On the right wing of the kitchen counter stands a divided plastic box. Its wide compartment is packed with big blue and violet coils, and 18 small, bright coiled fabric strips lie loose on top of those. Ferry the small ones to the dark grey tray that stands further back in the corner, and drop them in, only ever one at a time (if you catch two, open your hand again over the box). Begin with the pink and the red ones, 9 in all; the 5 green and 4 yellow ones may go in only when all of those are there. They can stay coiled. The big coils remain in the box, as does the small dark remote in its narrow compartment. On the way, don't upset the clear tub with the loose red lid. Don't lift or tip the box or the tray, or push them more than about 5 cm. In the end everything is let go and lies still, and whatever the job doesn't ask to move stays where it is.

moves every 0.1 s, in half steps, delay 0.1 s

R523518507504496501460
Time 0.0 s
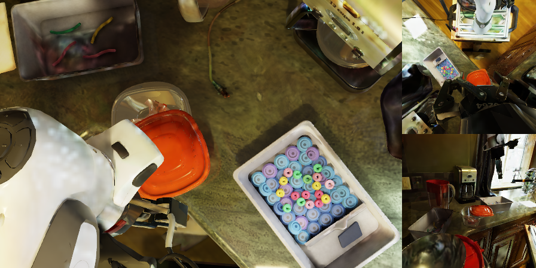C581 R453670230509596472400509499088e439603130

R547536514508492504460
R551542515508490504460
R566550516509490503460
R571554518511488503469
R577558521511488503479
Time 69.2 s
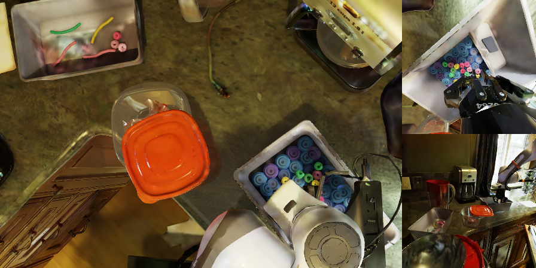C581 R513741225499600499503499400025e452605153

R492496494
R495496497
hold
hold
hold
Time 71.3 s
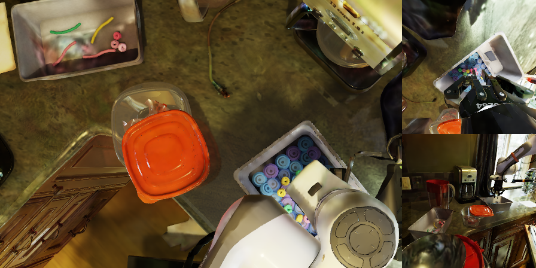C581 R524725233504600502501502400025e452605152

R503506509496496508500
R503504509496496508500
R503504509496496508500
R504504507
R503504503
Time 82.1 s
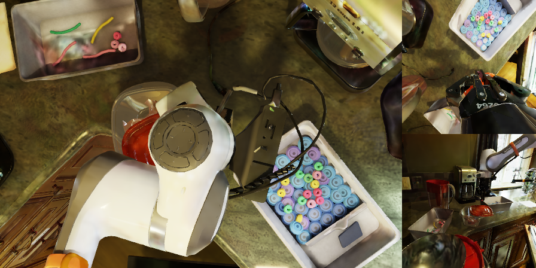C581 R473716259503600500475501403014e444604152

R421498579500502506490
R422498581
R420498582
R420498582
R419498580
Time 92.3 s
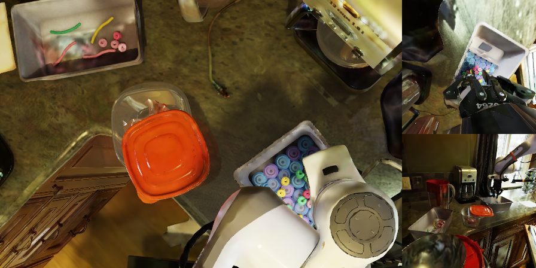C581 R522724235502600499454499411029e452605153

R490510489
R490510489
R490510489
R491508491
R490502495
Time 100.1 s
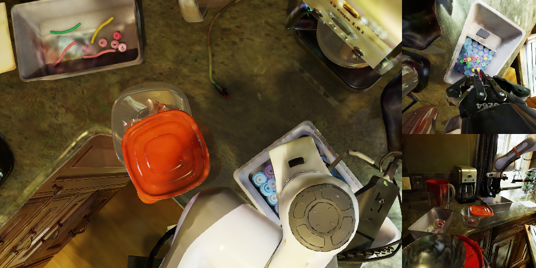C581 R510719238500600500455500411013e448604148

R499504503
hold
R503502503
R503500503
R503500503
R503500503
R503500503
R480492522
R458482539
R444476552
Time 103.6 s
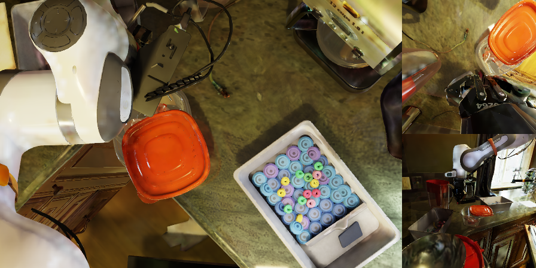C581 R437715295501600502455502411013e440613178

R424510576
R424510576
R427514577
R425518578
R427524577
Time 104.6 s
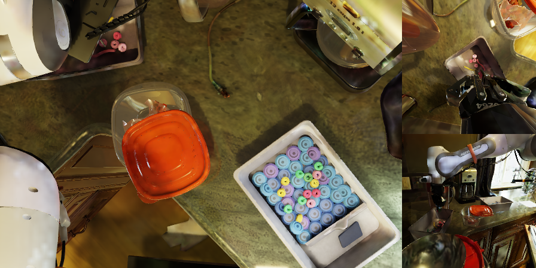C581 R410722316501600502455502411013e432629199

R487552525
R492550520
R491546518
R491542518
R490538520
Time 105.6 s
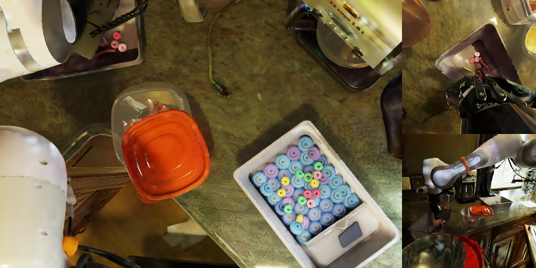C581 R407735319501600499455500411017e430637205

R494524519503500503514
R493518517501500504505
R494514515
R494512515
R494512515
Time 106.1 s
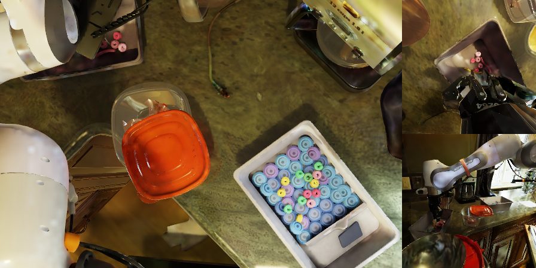C581 R407736319501600499455500411036e430638205

R494512515
R496510512
R497508509
R500504506
R501500504
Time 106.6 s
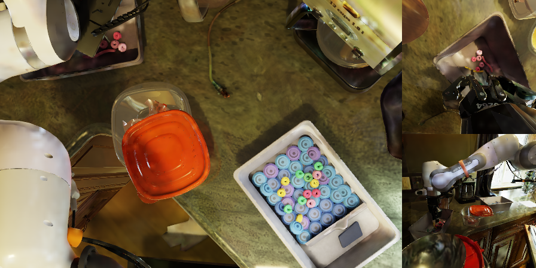C581 R406738320500600499455500411036e430640207

hold
hold
hold
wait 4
R503472495499500498492
R506444492499500498492
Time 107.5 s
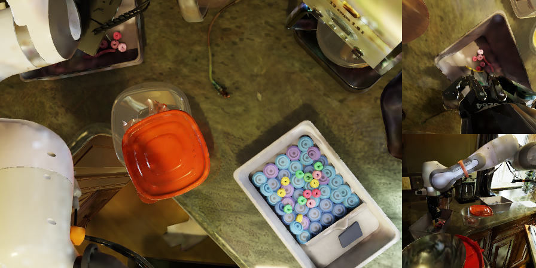C581 R406738321500600500455500411034e431640207

R521406480499504498494
R534376463497508499500
R555386444497510499500
R566410427496512499500
R571440411494514500500
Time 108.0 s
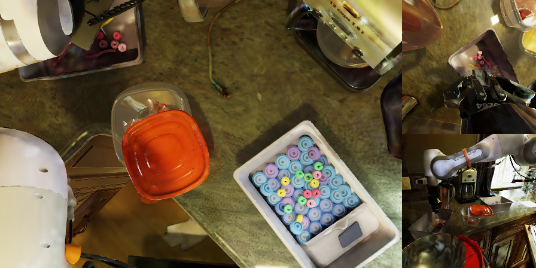C581 R411722322500600503453503412027e432634202

R574470399492514501500
R575486395492516501500
R573494398494516502500
R575496401497516503500
R573496402499516503500
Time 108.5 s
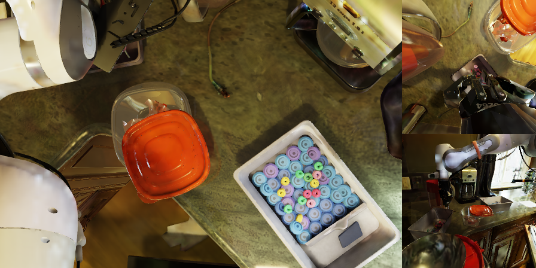C581 R425717310502600500446501416027e437623193

R573496404499514504500
R571496405499514504500
R571496405501512504500
R571496405501512504500
R570496405501510504500
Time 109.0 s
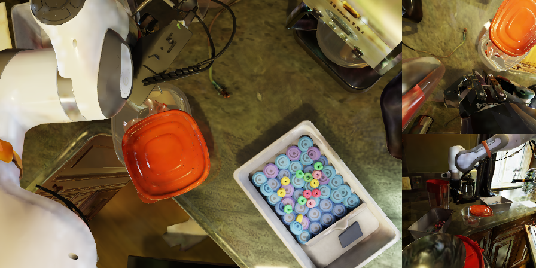C581 R440717298502600500439501421027e441615182

R570494407502510506500
R568494408502510506500
R569494410502510506500
R569496410502510506500
R567496410502510506500
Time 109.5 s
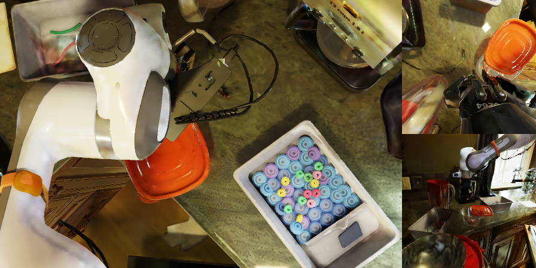C581 R455717285502600499433501426027e443610173

R568496412502510506500
R566496413502510506500
R565496415502510506500
R565496415504510505500
R563496416504510505500
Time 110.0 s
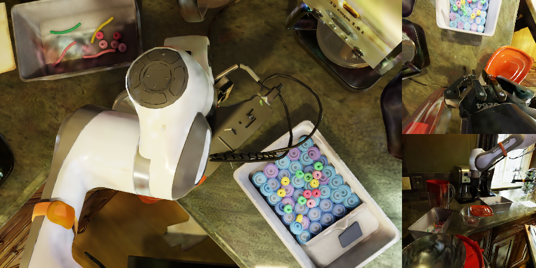C581 R470716273502600498428501431027e445607164

R563496416504510505500
R563496416504510505500
R563496418504510505500
R563498418504510505500
R563498418503510503500
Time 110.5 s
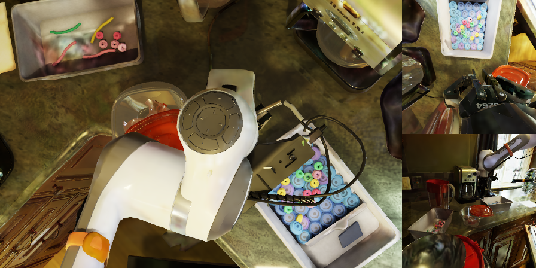C581 R484716261502600498423500437027e446605156

R564498420503508503500
R564498420503508503500
R566498419503508503500
R566500419503508501500
R566500421503508501500
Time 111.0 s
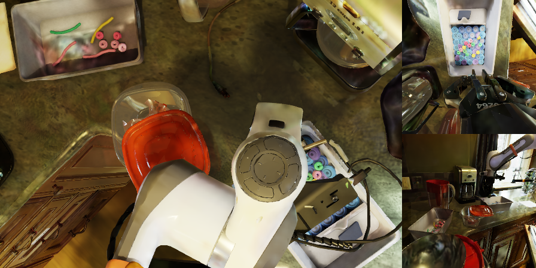C581 R498716248500600499418499443027e447604151

R563510422503508501500
R556516429504508501500
R548520435503506501500
R537520446
R522514459502502499500
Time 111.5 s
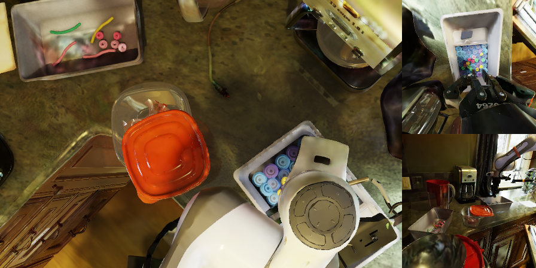C581 R511718237500600499414499448027e448604148

R515516468
R508520474
R507524477
R507524477
R509524478
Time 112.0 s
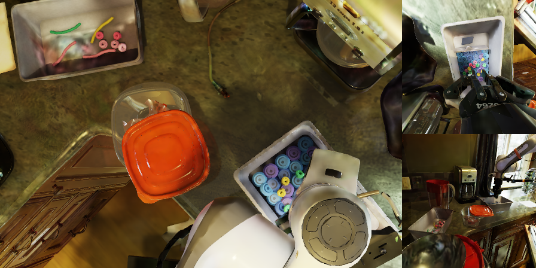C581 R514721234501600499414500450027e449604147

R510524480
R510524480
R509522482
R505518484
R504514486
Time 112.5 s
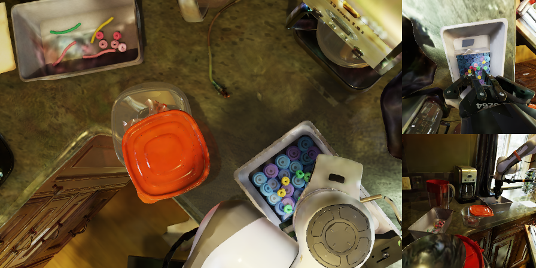C581 R516724232501600499414500449027e450604148

R502510487
R500508487
R500508487
R500506487
R499506490
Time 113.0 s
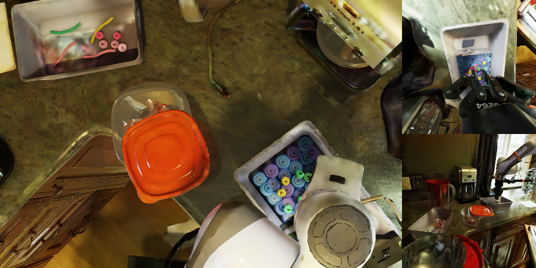C581 R516725232501600499414500449027e450604148

R497502492
R497500497
R496498499
R496496501
R496496501
R496496501
R496496501
R496498501
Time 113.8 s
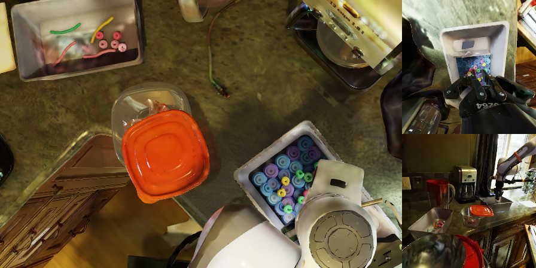C581 R516726231501600500414500449027e450604148

hold
hold
hold
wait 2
R501530502
R500560506
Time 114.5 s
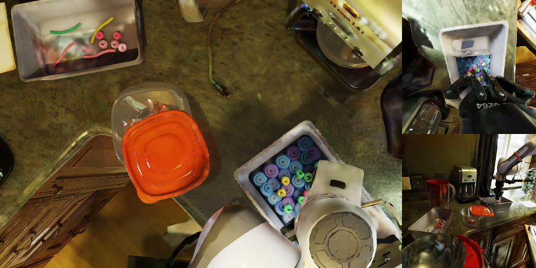C581 R516725231500600500414500449027e450604148

R503576508
R504588507
R506590506
R506574506
R504558505
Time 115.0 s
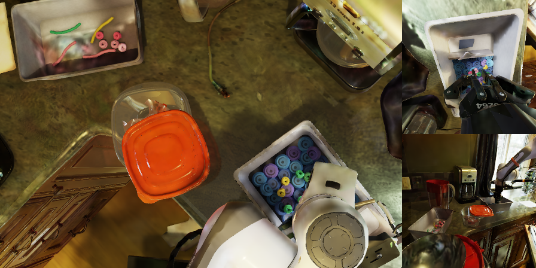C581 R515737230500600501414500449027e452605154

R504536507
R503520508
R503512509
R503508508
R503508508
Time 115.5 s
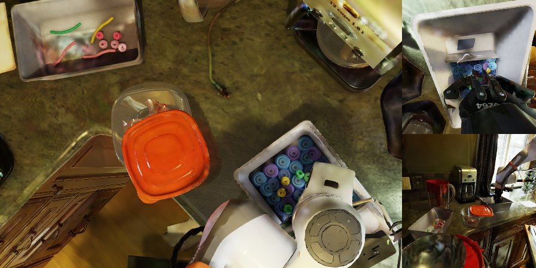C581 R515742230500600500414500449027e454606157

R503508508
R503508508
R504508505
R504512505
R505516503
R505512503
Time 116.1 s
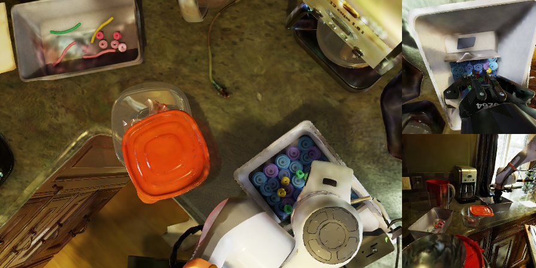C581 R515743231500600500414500449027e454606159

R505510503
R505510503500500500472
R505510503500500500472
R504510501498500501475
R504508499498500501484
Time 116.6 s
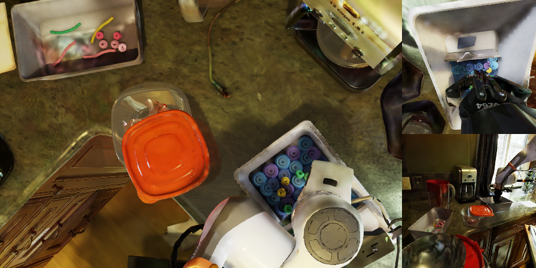C581 R515743231500600501414500449016e454606158

R504508499498500501484
R504508499498500501484
R504508499
R504508499
R504508499
R504508499
R504468499
R502428499
R491394509
R476366516
R455362530
R437368538
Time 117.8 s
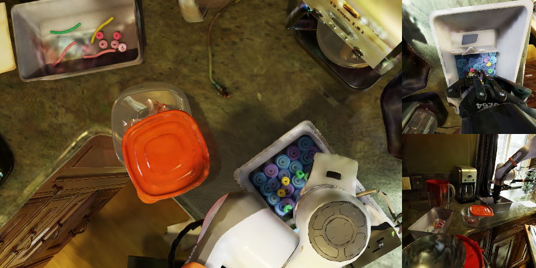C581 R515733235499600502415500447015e452605155

R449406523495504497490
R468442504495504497490
R489468485493504498490
R498480475493506498490
R500482475493506498490
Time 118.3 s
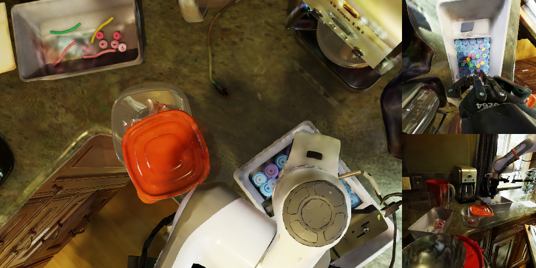C581 R508721242499600503415501447015e449604149

R501480477493506498490
R502480480495504497490
R502482487
R501488491
R499496496
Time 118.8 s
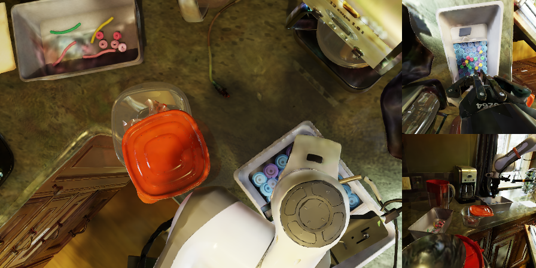C581 R508720239500600500414500448015e448604148

hold
R498506501
R498506501
R498506501
R498506501
R498506501
R500504500
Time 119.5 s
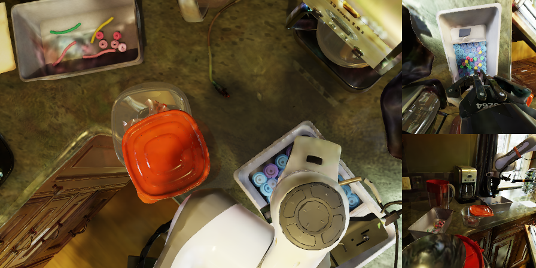C581 R508718239500600500414500449015e448603147

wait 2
R503502503
R501502504
R479492520
R458480537
R460480537
R448478545
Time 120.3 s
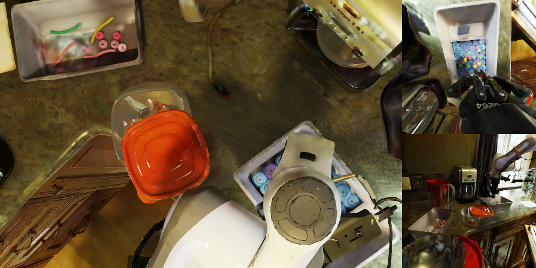C581 R505719241500600500414500449015e447603147

R439480550
R428480556
R422484562
R420488563
R420492565
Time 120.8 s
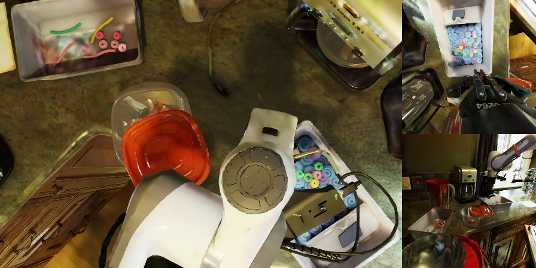C581 R493716250502600501415502448015e446603148

R421494566
R421496566
R420496569497502505490
R418496570497502505490
R418496570497502505490
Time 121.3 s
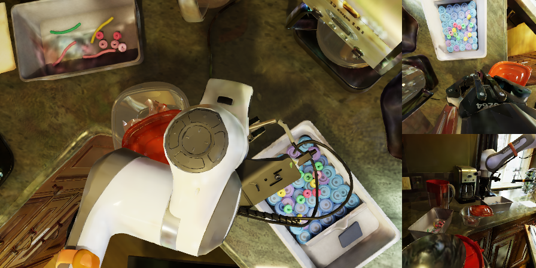C581 R478716261503600501415503448015e445604153

R418496570497502505490
R416496570496502508490
R416496570496502508490
R416496570496502506490
R416496570497502505490
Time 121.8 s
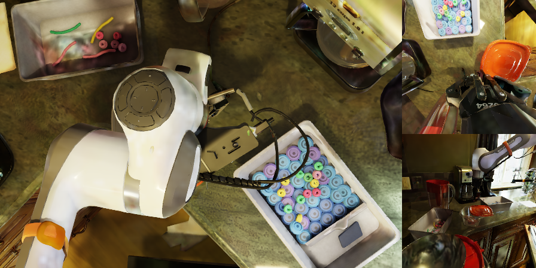C581 R464716272502600501415503448015e443606160

R416496570497502505490
R416496570
R416496570495502504490
R417496572
R417498572
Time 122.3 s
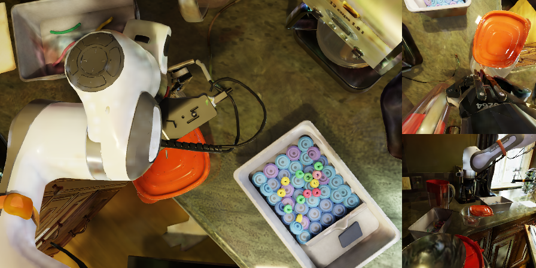C581 R448716283501600501415502448015e442608169

R419498573
R421498573
R421498573
R421498573
R421498573
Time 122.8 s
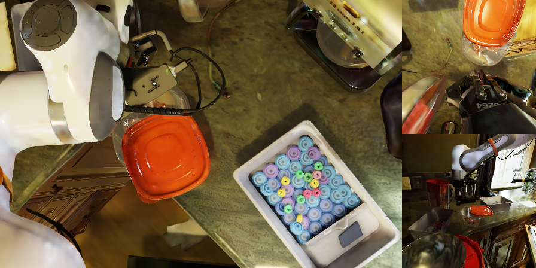C581 R433716294500600501414500448015e439613178

R421498573
R423506572
R423514572
R425522571
R431542565
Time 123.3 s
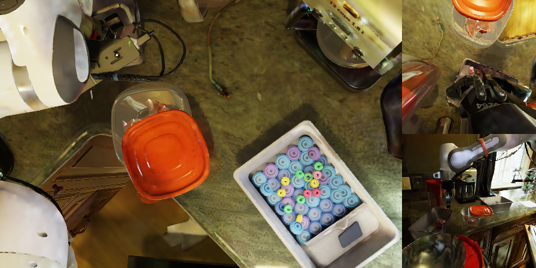C581 R419717305499600501414500449015e436620189

R441556558
R451564550
R465552539
R475544532
R484536527
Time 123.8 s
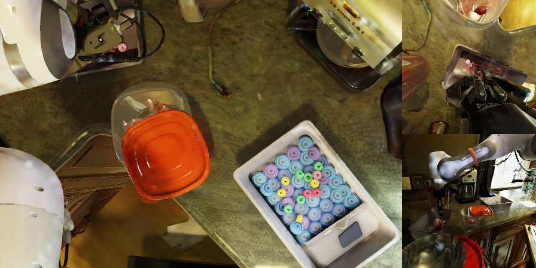C581 R410727312500600499414499449015e433629198

R487532523
R488528521
R488526521
R487522519
R487518519
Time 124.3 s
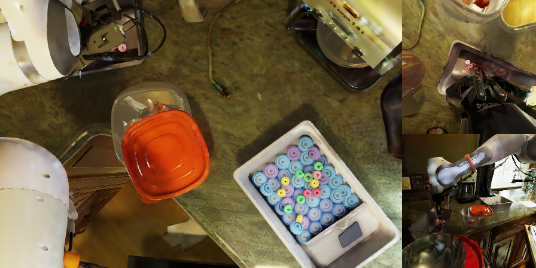C581 R409734313500600498414498449015e432632201

R487516517506498498520
R487516517506498498520
R489516516504500499520
R490512514504500499512
R490508514
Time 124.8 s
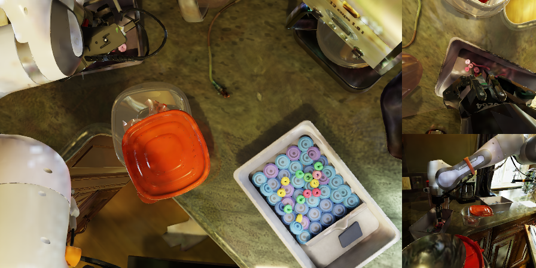C581 R409737314500600498414499449034e432633202

R490504514
R491500511
R491500511
R493500511
R497502509
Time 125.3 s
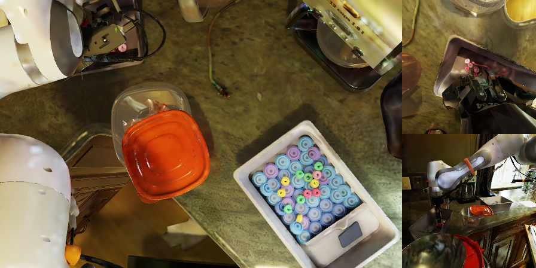C581 R408737314499600499414499449035e432634202

R500502506
R502502506
R503500503
hold
hold
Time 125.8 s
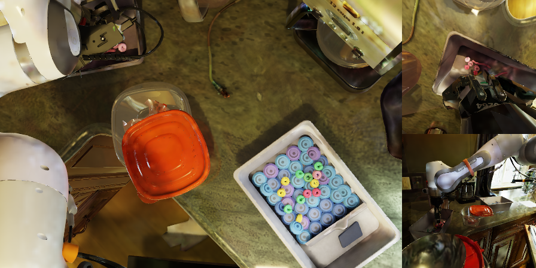C581 R407737315500600500414500449035e431634203

hold
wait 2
R504460494500500500492
R509422491500500500492
R529390473498496501495
R551370451496492499500
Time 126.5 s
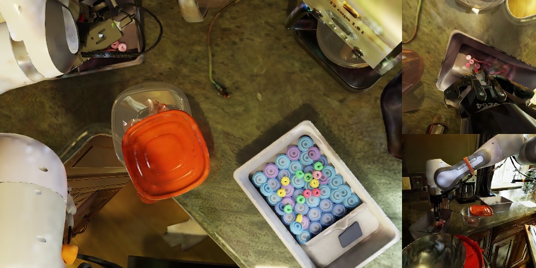C581 R408733317500600502414501449027e431633202

R571390434496488499500
R581422420494486502500
R583454409494486502500
R583480401492486503500
R578492400493486504500
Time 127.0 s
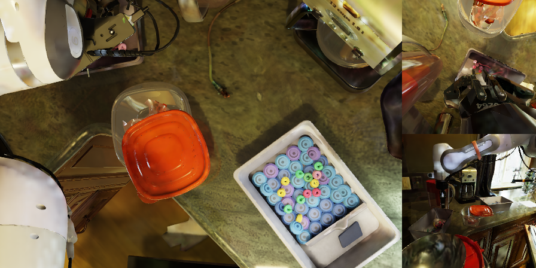C581 R420716312502600502416503446028e435624193

R575496401496486506500
R574498406498486507500
R572496406500486506500
R573496408500486506500
R571496409500486506500
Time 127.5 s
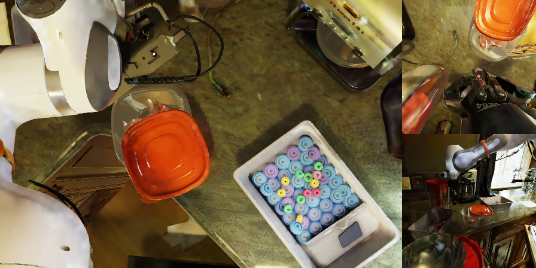C581 R436716300503600499420502441028e440617184

R571496409502486506500
R569496410502486506500
R567496410503486508500
R567496410503486508500
R568496412503486508500
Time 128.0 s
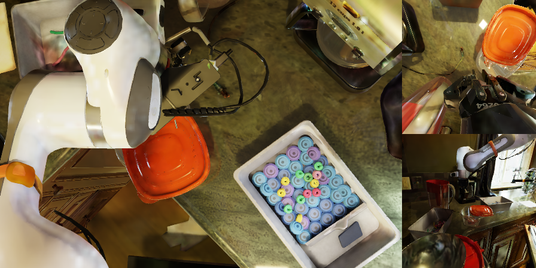C581 R452716289503600499423502436028e443611175

R566496413502486506500
R566496415502488506500
R563496416503488508500
R563498418504486507500
R563498418504486507500
